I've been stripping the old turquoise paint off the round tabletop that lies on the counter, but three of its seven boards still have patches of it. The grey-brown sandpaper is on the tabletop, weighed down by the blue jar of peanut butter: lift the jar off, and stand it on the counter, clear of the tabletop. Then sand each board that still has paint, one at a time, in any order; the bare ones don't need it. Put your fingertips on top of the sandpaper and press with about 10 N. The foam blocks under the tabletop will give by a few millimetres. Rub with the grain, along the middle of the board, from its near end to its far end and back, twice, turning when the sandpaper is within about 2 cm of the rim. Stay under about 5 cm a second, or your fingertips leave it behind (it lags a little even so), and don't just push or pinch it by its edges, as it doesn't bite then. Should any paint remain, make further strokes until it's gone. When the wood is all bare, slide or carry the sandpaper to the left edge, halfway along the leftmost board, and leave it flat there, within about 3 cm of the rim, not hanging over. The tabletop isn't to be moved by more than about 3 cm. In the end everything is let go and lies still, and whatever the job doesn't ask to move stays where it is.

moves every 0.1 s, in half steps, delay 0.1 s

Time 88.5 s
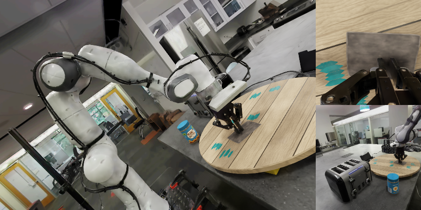C508 R529592402502600498402502482015e437453400

R550504527501508502500
R550502527501508502500
R550502527501508502500
R553502527500508500500
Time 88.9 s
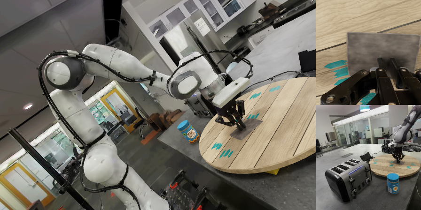C508 R532592404502600498402501482015e439454401

R552502526500506500500
R550502527501506502500
R549502525501506502500
R552502526501508502500
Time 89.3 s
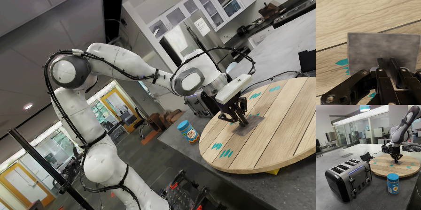C508 R537592406502600497402502482015e442455403

R552502526501508502500
R552502526501508502500
R550502527501508502500
R549502525501508502500
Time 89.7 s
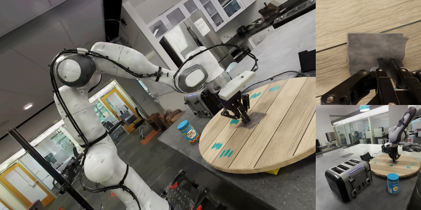C508 R541592409502600497402501482015e445457404

R545502522500508500500
R542502522500506500500
R540502521501506502500
R540502521503506501500
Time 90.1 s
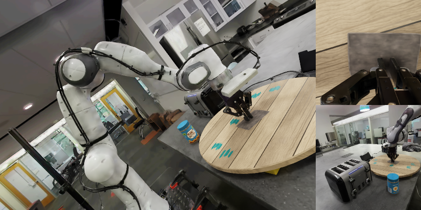C508 R545592411502600497402501482015e448458405

R540502521503508501500
R533502518503508501500
R530502515501508502500
R524502514500506500500
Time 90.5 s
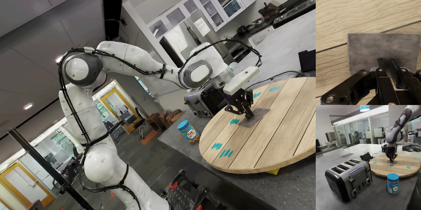C508 R547592412502600497402501482015e449459406

R523502512500506500500
R520502511500506500500
R520502511500506500500
R520502511500506500500
R520502511500506500500
R520502511500506500500
R520502511500506500500
R519502510500506500500
R519502510500506500500
R519502510500506500500
R519502510500506500500
R527502515502508499500
R536502519502508499500
R543502523501510497500
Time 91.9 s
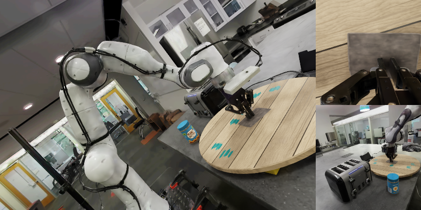C508 R548592412502600497402501482015e450460406

R549502525501510497500
R550502527502510499500
R552502526500510500500
R552502526500510500500
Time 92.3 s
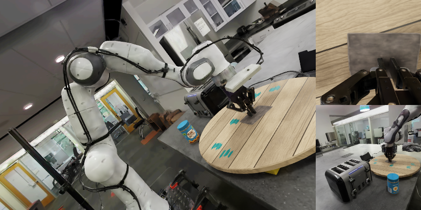C508 R551592414503600497401502484015e452461407

R552502526500510500500
R549502525502510499500
R549502525503510501500
R549502525503512501500
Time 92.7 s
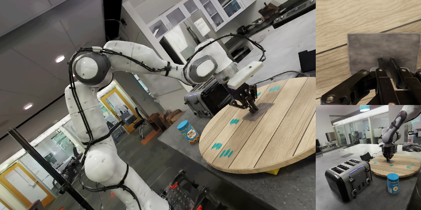C508 R555592416503600497401502485015e454463408

R549502525503512501500
R551502524500510500500
R551502524500510500500
R550502527500510500500
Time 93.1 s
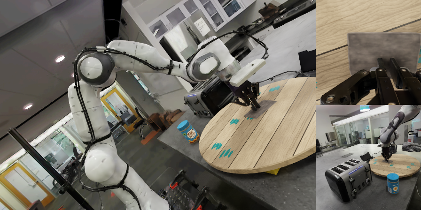C508 R559592418503600497401502487015e457465409

R550502527502510499500
R550502527502510499500
R549502525503510501500
R549502525503510501500
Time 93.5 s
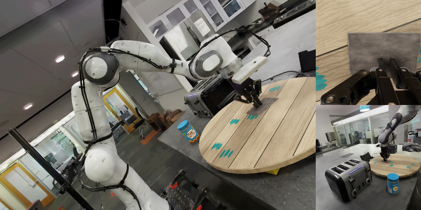C508 R563592420503600497401502488015e459467410

R550502527503512501500
R552502526502512499500
R552502526502510499500
R550502527502510499500
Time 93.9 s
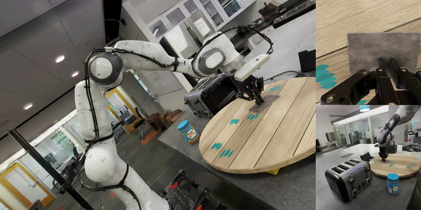C508 R568592423503600497401502490015e462470411

R550502527503510501500
R550500527503510501500
R550500527503510501500
R550502527502510499500
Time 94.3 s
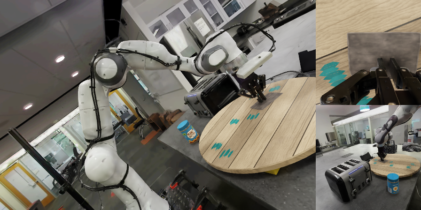C508 R572592425502600497400502492015e465473412

R550502527502510499500
R550502527502508499500
R550500527502508499500
R550500527502508499500
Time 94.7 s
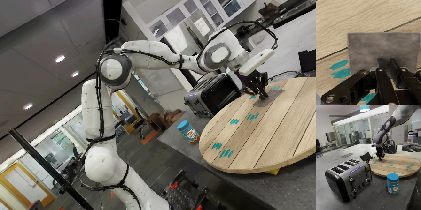C508 R576592427503600497400502492015e468476413

R550500527502508499500
R548502528503506501500
R547502526503506501500
R550500527503506501500
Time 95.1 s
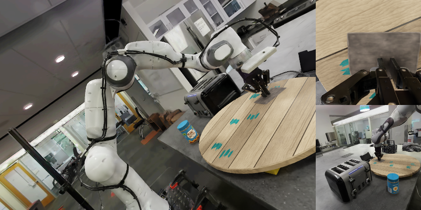C508 R580592429502600497400502493015e470479414

R550500527502508499500
R550500527502508499500
R549500525502508499500
R549500525502506499500
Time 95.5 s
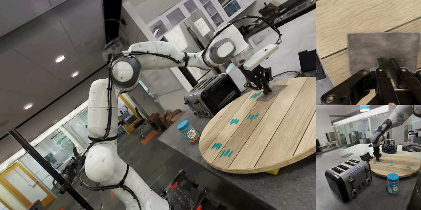C508 R584592431502600496400502493015e472482415

R550500527502506499500
R549500525502506499500
R545500522502508499500
R541500520502508499500
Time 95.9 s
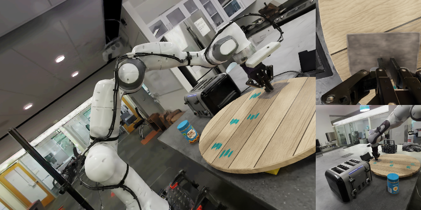C508 R588592433502600496400502493015e475487416

R539500519503508498500
R539500519503506498500
R537500520503506498500
R532500516504506500500
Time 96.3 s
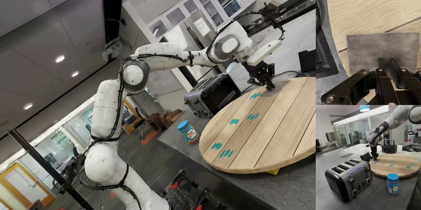C508 R591592435502600496400502493015e477490417

R527500515504506500500
R523500512504508500500
R519500510504508500500
R518500508504508500500
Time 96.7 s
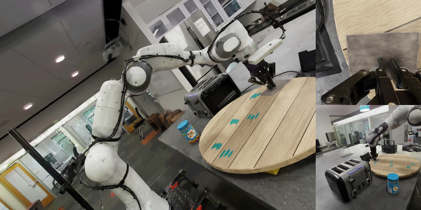C508 R592592435502600496400502493015e478492417

R517500509503506498500
R517500509503506498500
R517500509503506498500
R517500509503506498500
R517500509503506498500
R517500509503506498500
R517500509503506498500
R517500509503506498500
R517500509503506498500
R496500498503506501500
R477502488503506501500
R461504481501506502500
R447504473500506504500
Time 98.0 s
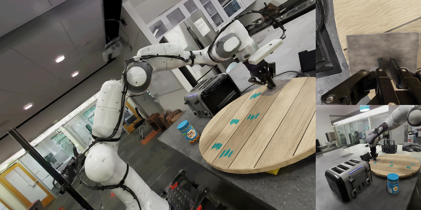C508 R592592435502600496400502493015e477491417

R438504469499506505500
R433504467499506505500
R431504464499506505500
R429504465499506505500
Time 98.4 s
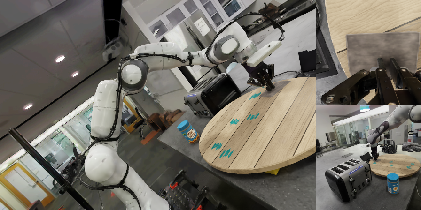C508 R589592433503600496400503494015e475487416

R428504463498504508500
R428504463497504506500
R431504464497504506500
R432504463497502506500
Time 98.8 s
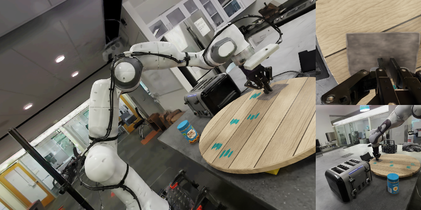C508 R584592431503600497400502495015e472482415

R432504463497502506500
R434504462497502506500
R436504461496502505500
R436504461496500505500
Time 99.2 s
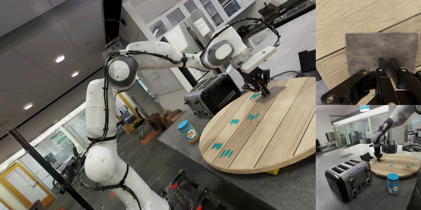C508 R580592430502600497400502495015e470479414

R438502460
R435504459497500506500
R435504459497500506500
R435504459497500506500
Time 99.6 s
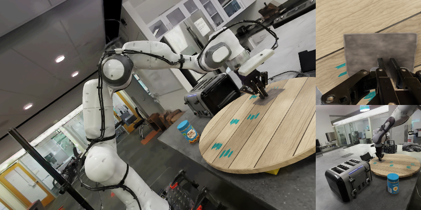C508 R576592428502600497400502496015e467475413

R435504459496500505500
R435504459
R437504458
R437504458497498506500
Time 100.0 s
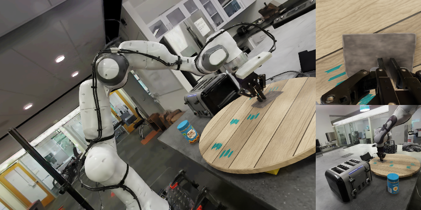C508 R571592425502600497400502496015e465472412

R437504458497498506500
R438506460
R438506460
R438506460
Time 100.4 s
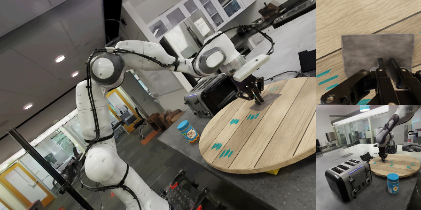C508 R567592423502600497400502496015e462470411

R437506458
R437506458
R437506458
R437506458
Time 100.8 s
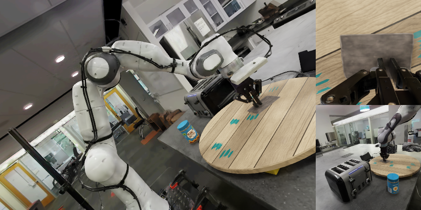C508 R562592421502600497400502496015e459467410

R437506458
R437506458
R437506458
R437506458
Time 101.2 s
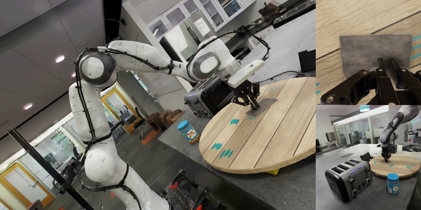C508 R558592419502600496400502496015e457465409

R437506458
R437506458
R437506458
R437506458
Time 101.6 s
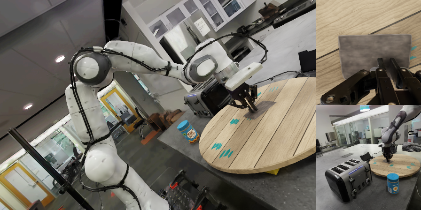C508 R554592417502600496400502496015e454463408

R437506458
R438506460
R439506459
R439506459
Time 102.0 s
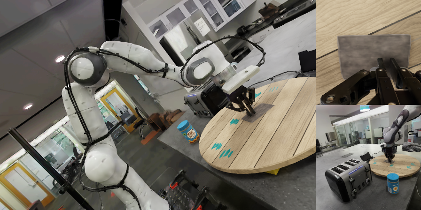C508 R549592414502600496400501496015e451460407

R439506459
R439506459
R447506464
R460506470
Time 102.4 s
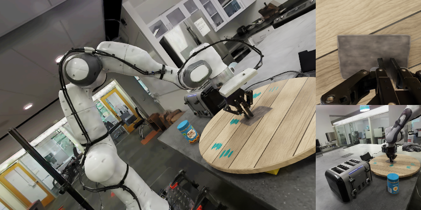C508 R545592412501600496400501496015e449459406

R473506476
R483506482
R489506485
R493506488
R493506488
R493506488
R493506488
R493506488
R493506488
R493506488
R493506488
R493506488
R493506488
R493506488
R493506488
R493506488
R493506488
R480508481
R467508475
R457508469
R447508464
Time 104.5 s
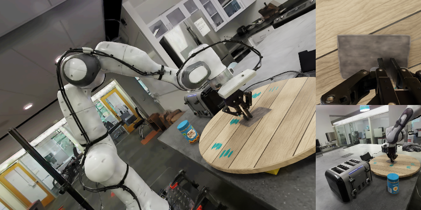C508 R545592412502600496400501496015e448458405

R438508460496500505500
R434508457497500506500
R432508458497500506500
R433508460
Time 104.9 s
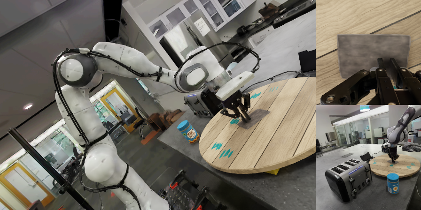C508 R541592409501600496400501495015e445457404

R436508461
R436508461
R437508462
R436508461
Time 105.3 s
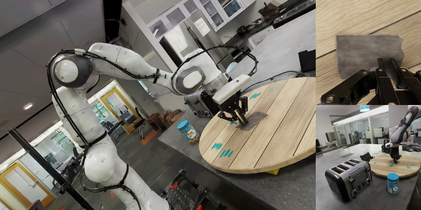C508 R536592407501600495400501495015e442455403

R436508461
R434508462
R434508462
R436508461
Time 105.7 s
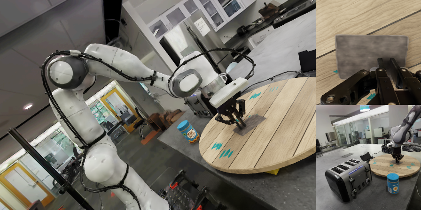C508 R532592405501600495400501495015e440454402

R436508461
R437508462
R437508462
R437508462
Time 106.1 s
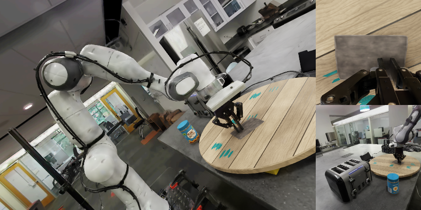C508 R528592403501600495400501496015e436453401

R437508462
R436508461
R436508461
R436508461
